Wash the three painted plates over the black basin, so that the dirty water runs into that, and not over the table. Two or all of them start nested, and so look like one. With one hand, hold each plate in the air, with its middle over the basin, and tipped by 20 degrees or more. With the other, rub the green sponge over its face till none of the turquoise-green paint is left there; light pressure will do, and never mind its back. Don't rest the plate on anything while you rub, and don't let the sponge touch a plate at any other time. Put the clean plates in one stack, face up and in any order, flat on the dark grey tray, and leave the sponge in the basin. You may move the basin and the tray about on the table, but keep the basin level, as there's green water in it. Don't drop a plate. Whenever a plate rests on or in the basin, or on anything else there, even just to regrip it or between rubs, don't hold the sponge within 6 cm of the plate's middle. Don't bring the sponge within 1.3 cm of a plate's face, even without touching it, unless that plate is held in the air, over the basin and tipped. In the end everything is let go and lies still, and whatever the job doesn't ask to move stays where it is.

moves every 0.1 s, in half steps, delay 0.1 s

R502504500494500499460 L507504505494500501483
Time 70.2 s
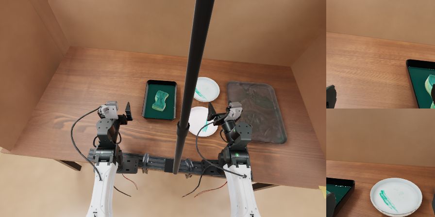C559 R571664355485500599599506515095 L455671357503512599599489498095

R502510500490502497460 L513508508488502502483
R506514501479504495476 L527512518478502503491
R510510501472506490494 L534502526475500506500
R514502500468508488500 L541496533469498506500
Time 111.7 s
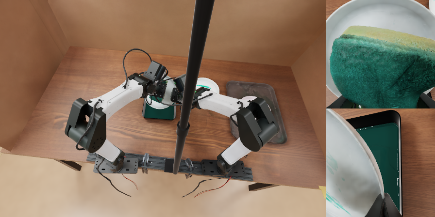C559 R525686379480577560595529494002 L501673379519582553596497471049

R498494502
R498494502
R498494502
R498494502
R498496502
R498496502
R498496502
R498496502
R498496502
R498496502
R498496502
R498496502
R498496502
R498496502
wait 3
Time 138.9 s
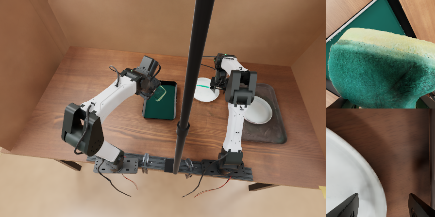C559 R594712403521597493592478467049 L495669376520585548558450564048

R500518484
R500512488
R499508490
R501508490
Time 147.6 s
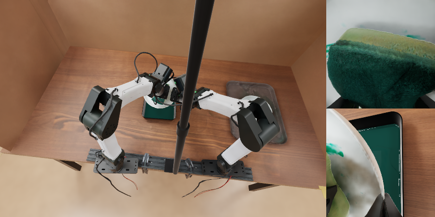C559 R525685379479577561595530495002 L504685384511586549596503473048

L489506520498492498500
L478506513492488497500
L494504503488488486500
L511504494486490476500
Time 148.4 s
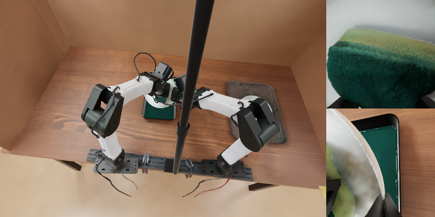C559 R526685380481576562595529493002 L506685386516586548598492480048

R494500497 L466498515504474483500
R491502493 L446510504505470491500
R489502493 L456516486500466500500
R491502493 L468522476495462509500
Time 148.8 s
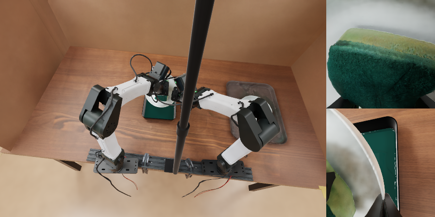C559 R526685380480576562595530494002 L505684387519584552598485489048

R495502497 L484516484490460514500
L494508497488462514500
R503496506 L505492522486468504500
R505496505 L511480537487472494500
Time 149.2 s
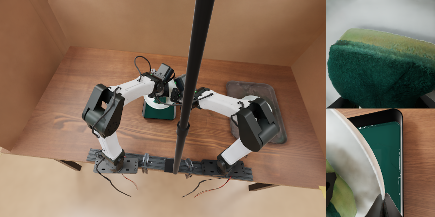C559 R525686379479577560595530495002 L503686385503589546600493506048

R503496504 L503482536490478483500
L498488527492482475500
R497502496 L475502512495486466500
R497502496 L458512500497488462500
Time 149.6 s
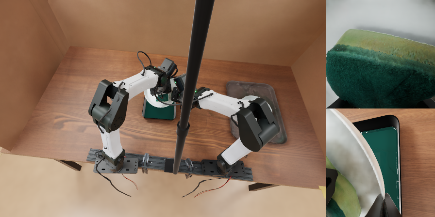C559 R526685380481576562595529493002 L505685387508591540598486512048

R495502495 L466514487503486463500
R495502495 L483516476504486469500
R497502496 L510508484503484475500
R496500499 L533498493503482477500
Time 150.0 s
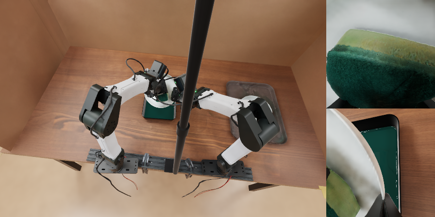C559 R526686380481577561596528494002 L504686386521586546593468516048

R496500499 L527486508502476484500
R494500499 L523480517502474488500
R492500497 L494488517499470494500
R494500497 L472496516498468498500
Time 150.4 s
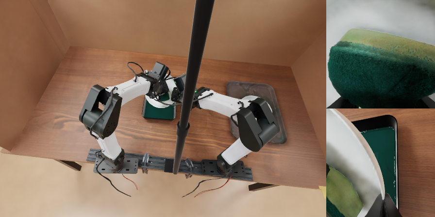C559 R526685380482577562596528494002 L505685387519585549590465527048

R494500497 L467506498492468501500
L464514487488468504500
L488514486484468502500
R506498503 L510510488480470501500
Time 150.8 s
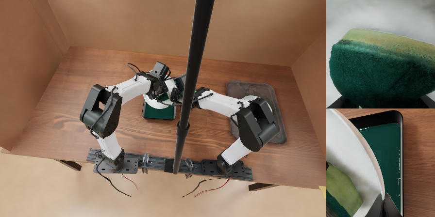C559 R524686379477577559595530496002 L501686385511588545586468540048

R511498507504506497498 L526496511481476495500
R511496507503506495498 L534484528482482484500
R509498505 L527482535488486475500
R504498501 L519482536495490466500
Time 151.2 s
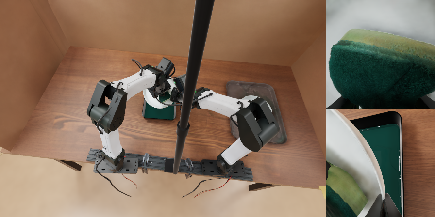C559 R525685380481577561595530492002 L505685386508592538582472550048

L490494518503490463500
L466506505509490460500
R493502495498492500498 L455520480512484468500
R493500495498494500498 L453528464511480474500
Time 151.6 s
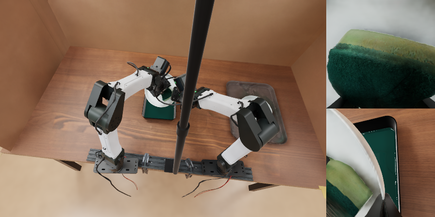C559 R525685380481576562595530492002 L506684388527586543573453550048

R497500496 L478524471506476485500
L501518478501472492500
R503496504 L515498504498470498500
R501496504 L521484521494468501500
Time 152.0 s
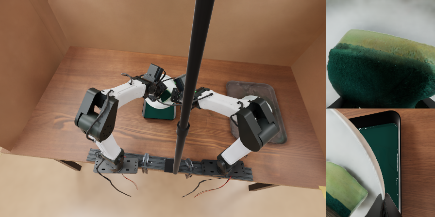C559 R525686379480577560596528495002 L504685386525582551564446555048

R498496502 L508482531488470502500
L495480539486470500500
R496498501 L478492519485470496500
L466504503483472494500
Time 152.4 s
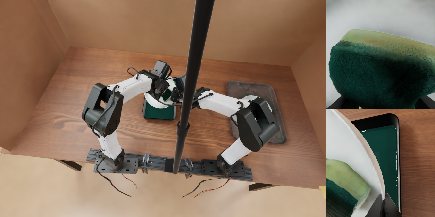C559 R525685380481577561595529493002 L505685387517589543559456567048

L474514486481474491500
L485522478480476487500
R506500503 L503512490481478482500
R506498503 L516500502483482478500
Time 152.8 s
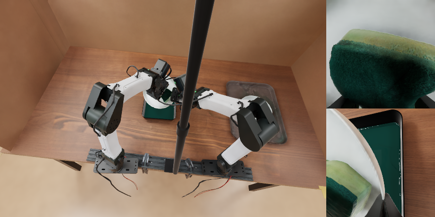C559 R524686379479577560595531494002 L504686385516591539552458575048

R505498503 L505480495490492483500
R505498503 L494462487499502490500
R505498503 L472434472508512499500
R505498503 L457404464516520502500
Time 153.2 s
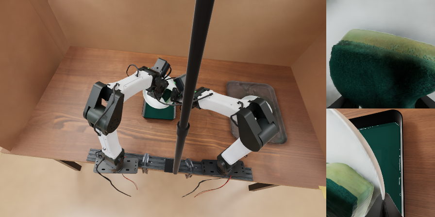C559 R524685379478577560595531495002 L504684382518592535550461578048

R508502501 L445398465521522503500
R508504501 L435418467519520505500
R508504501 L450460477511514507500
R508504501 L469490484503510506500
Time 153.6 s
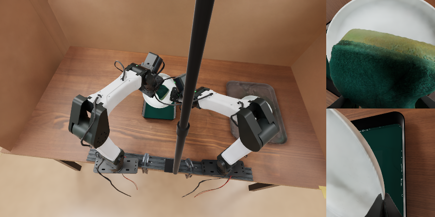C559 R524685379478577560595531495002 L497668378521588543557453568048

R508504499 L484504488499506504500
R506504499 L484506490
R506504501 L484506490
R506504499 L484506490
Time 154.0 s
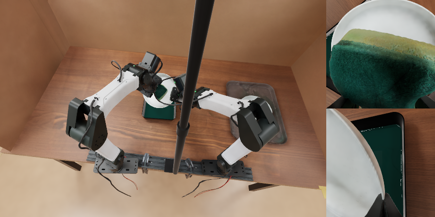C559 R524685379479576561595531495002 L496669378520588543559454566048

R504504499 L489502493
R504504499 L493496495
R504504499 L497494496
R504504497 L500496498
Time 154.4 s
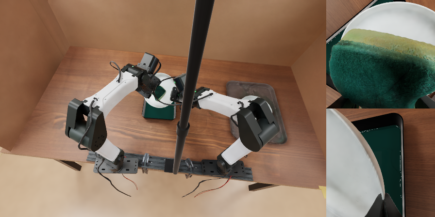C559 R524685380479576561595531494002 L494669377520588543559455566048

R502504498
R502504498
R502504498
R502504498
R502504498
R502504498
R502504498
R502504498
R500504498
R500504498
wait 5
R518504496
R533506493496502501498
R557504490492504503498
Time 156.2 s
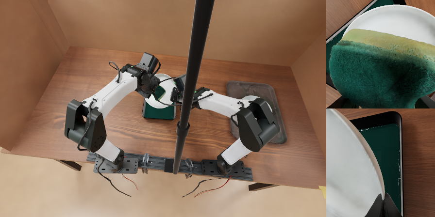C559 R526686379480577560595530493002 L494669377520588543559454566048

R574498492491504507498
R573500490491502509498
R569502486489500510498
R566506483487498510498
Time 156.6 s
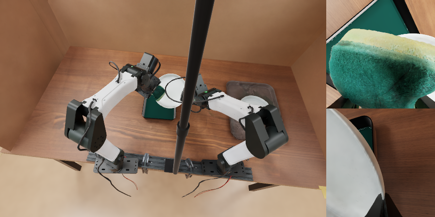C559 R541686378482580558593532484002 L494669377520588543559454566048

R570506482487498510498
R543502488493494509498
R542502486493494509498
R550504483491494509498
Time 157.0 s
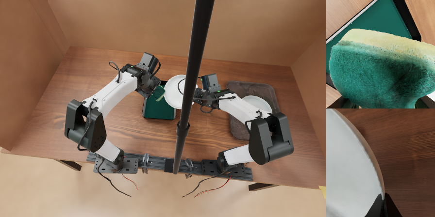C559 R552687376482582554592534479002 L494669377520588543559454566048

R568506482489498510498
R543502490493494509498
R541502488493492511498
R549504487491494511498
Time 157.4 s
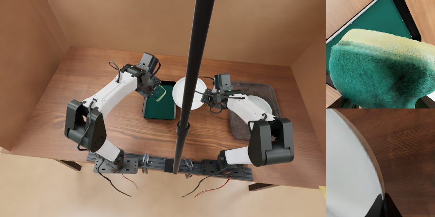C559 R564688373482585550590535473002 L494669377520588543559455566048

R567502487491496511498
R540496494497492510498
R538492499499492510498 L502502502500502500500
R548492499498492512498 L502506502498506502500
